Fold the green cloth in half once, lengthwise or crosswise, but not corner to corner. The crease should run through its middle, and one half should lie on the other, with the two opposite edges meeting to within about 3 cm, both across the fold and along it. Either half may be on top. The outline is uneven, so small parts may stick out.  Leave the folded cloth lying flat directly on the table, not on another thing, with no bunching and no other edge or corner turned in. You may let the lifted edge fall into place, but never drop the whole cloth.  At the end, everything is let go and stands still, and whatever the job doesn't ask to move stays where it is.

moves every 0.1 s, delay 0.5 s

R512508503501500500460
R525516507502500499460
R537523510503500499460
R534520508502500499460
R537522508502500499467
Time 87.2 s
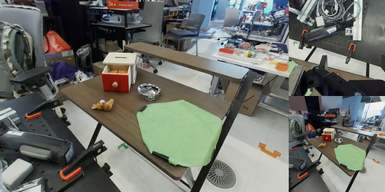C532 R413503351501595468414518548089e371412264

R539522510502499499476
R543525511503499498486
R535520509
R535522509502499499500
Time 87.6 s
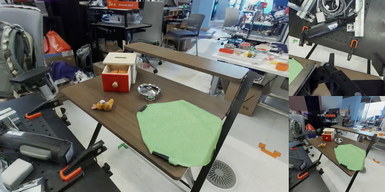C532 R420507353502595470415517550056e373411267

R537523510502498498500
R542525511503498498500
R535520509502498498500
R536521509502499499500
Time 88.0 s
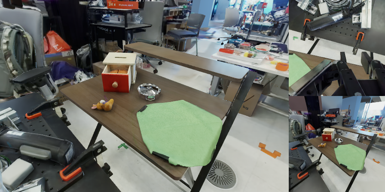C532 R429514356502596472415517551032e378410272

R538522511503499499500
R542525513503499498500
R535520511502499499500
R536522512502499499500
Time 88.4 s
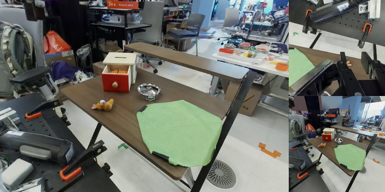C532 R439520358503597474416517551032e383409278

R538523513502498499500
R543526514503498498500
R536521512502499498500
R536523512502499499500
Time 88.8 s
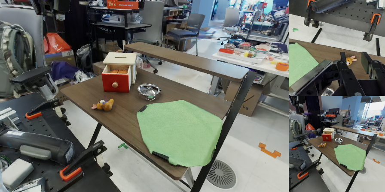C532 R447526359504597477416516552032e388409282

R537525513502499498500
R542528514503498498500
R535523511502499498500
R536526511502499499500
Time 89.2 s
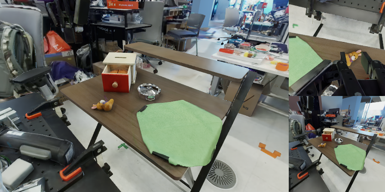C532 R457534362505598479416516552032e396410289

R537527512503499498500
R541530514503498498500
R534525511502498498500
R534528511502499499500
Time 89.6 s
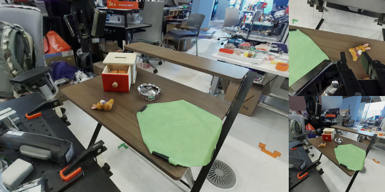C532 R465541365506598482417515553032e403411295

R535530512503499498500
R539533513503499498500
R533527510502498498500
R533530510502498498500
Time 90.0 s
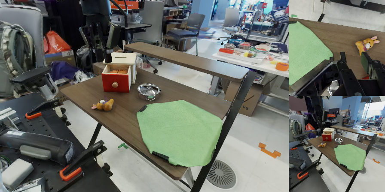C532 R474549367507598484417515553032e411415300

R534532511503498498500
R535535511503499498500
R531530509502499498500
R528529508502498498500
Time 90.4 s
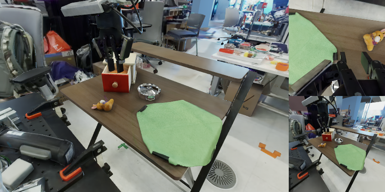C532 R482557369508599487417514554032e419419305

R524525509502498498500
R522522508502498498500
R520518507502498498500
R518515505501498498500
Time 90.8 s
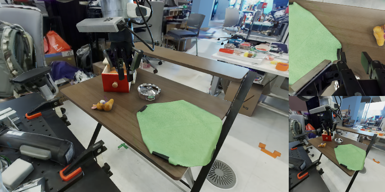C532 R488565371509599489417514555032e425423309

R517513504
R515511504
R514510504501498498500
R514510504501498498500
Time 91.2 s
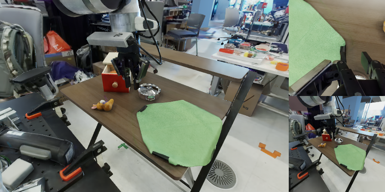C532 R493573372509599491418513555032e431429312

R514510503501498498500
R513508502
R511505502
R510503502
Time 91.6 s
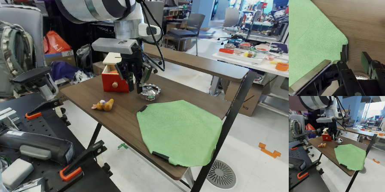C532 R495576373509599491418513555032e433431314

R509501502
R508500501
R508500501
R507501501
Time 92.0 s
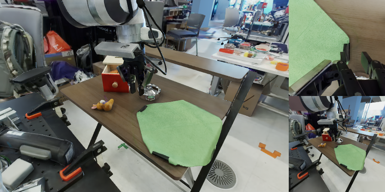C532 R496579373510599491418513555032e434433315

R505501500
R502501500
hold
hold
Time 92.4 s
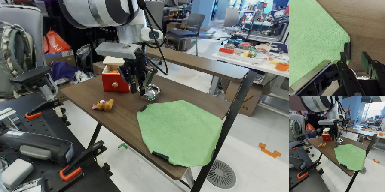C532 R497579374510599492417513555032e435434315

hold
hold
R501514501
R502525502
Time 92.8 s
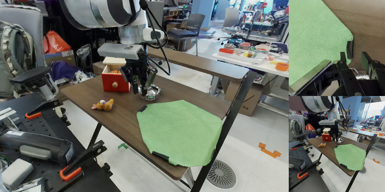C532 R499579374511599492417514554032e436434316

R504534503
R504529503
R503526504
R503521504
R502518504
R502516503
R501514503
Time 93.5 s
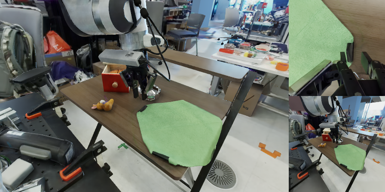C532 R499586374511599492416513553032e438438317

R501512503
R501511503
R501510503
R501510503
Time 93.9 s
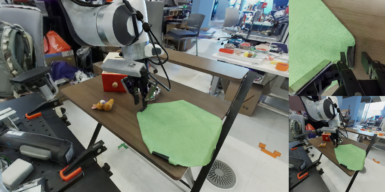C532 R500592374510599493416513552032e441442319

R500507502
R500505502
R500502502
hold
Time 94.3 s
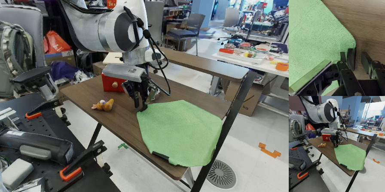C532 R500595374510599493416513552032e442445321

hold
hold
hold
R499500500500501499468
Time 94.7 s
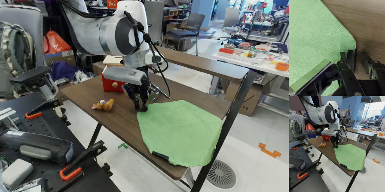C532 R500597374510599493416513552032e442446322

R500500500500501500468
R500500499500501500472
R500501499500500500481
R500500499500500500491
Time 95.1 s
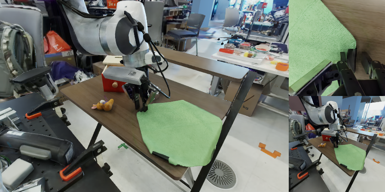C532 R500597375511599492416513553032e442446322

R500500500500500500491
R501494495500500500491
R502489490
R507476486
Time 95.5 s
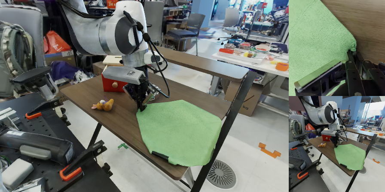C532 R500597375512599492417514554009e442446322

R510463483
R513448480
R513439477
R504450480499498503491
R495466485499498504491
R487482490500499504491
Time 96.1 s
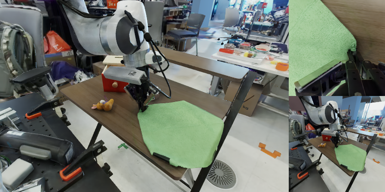C532 R502596374512599492418515555009e442445321

R484492493500499505491
R484495495500499505491
R487494496500499504491
R490493496500499503491
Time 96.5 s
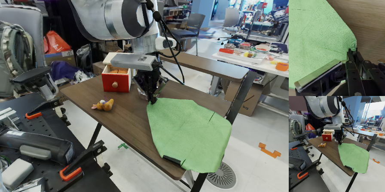C532 R510582369515599492418517555009e440439316

R494492496
R497494497
R499497498
hold
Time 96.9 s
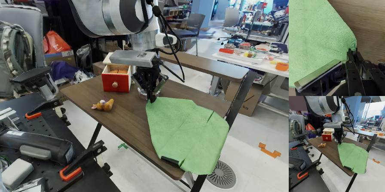C532 R508581369514599492417516554009e439437314

R500502500
R501503501
R501502501
R502502502
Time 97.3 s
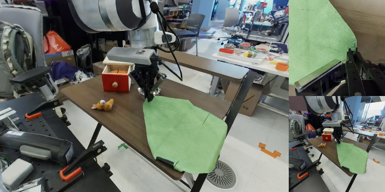C532 R506579368512599493417514554009e438435313

R502502502
R502502502
R502502502
R502502502
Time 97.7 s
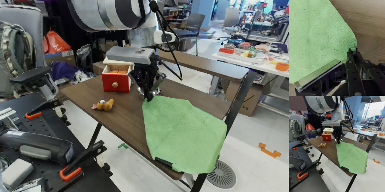C532 R506579367511599492417514554009e438435313

R502502502
R502502502
R502502502
R502502502
R502502502
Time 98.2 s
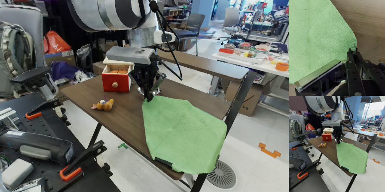C532 R506579367511599492417514554009e438435313

R502502502
R501501501
hold
hold
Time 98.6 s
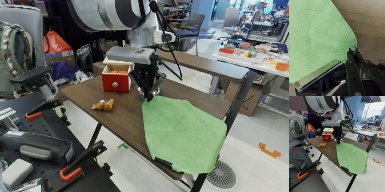C532 R506579367511599492417514554009e438435313

hold
hold
hold
R502479499501501502492
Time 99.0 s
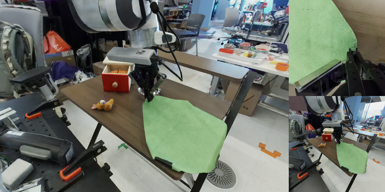C532 R506580368511599492417514554009e438435313

R504459498503501504492
R512445492504500507492
R518436484505499510492
R526445475505499511492
R530459471506498511492
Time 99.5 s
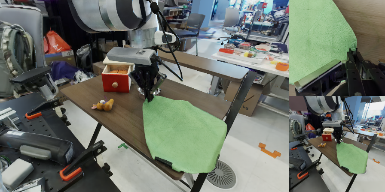C532 R507580368511599493417513554009e438434312

R526476474505498509492
R526493476505498509492
R526505478504498510492
R529513480505498510492
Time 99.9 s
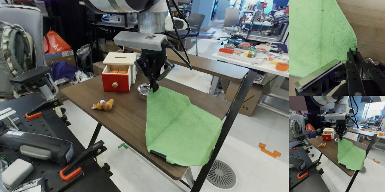C532 R511568368506600497417506556009e438431307

R531522481505498510492
R532529483506499510492
R531533484506499510492
R530536486506499509492
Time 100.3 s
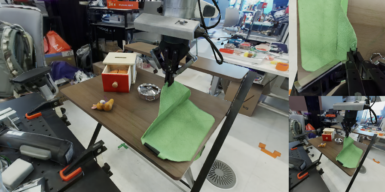C532 R522560358497600503417496556009e441431300

R529537487505499508492
R526535489505499508492
R525534491504498506492
R523530492503498504492
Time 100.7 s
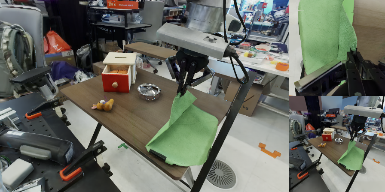C532 R531566351489599507418487555009e449438297

R521526493502499503492
R516519495502499502492
R513516495
R510514494
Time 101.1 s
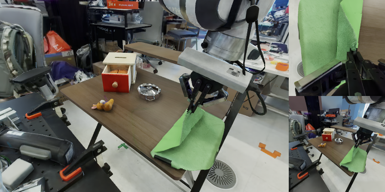C532 R538576346484598510418481555009e456447295

R509512494
R507511494
R506509494
R506509493
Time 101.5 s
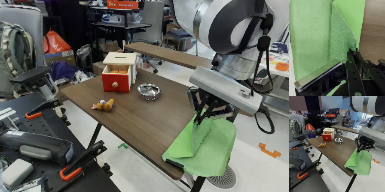C532 R543585344483598512419479554009e462457295

R506508493
R506508492
R504506493
R503503493
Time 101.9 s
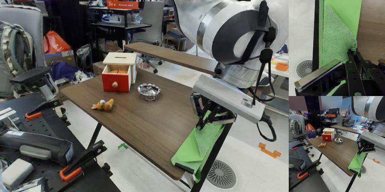C532 R545589343482598513419478554009e463460295

R502501494
R501500494
R501499494
R500499494
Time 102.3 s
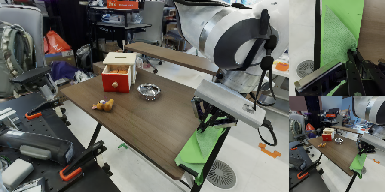C532 R546591343482598513419478554009e464463295

R500500495
R500500497
hold
hold
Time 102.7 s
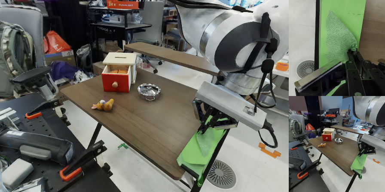C532 R547591343482598513419478554009e464464295

hold
hold
hold
hold
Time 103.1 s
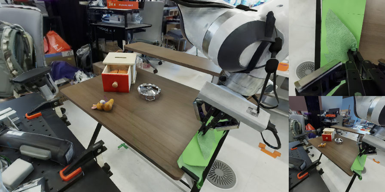C532 R547591341481597513418477553009e465464294

hold
R494489505498500498492
R488477509497500496492
R481468514495500494492
R475461515494501492492
R468460515493501491492
R464461512493502490491
R461466511492502490492
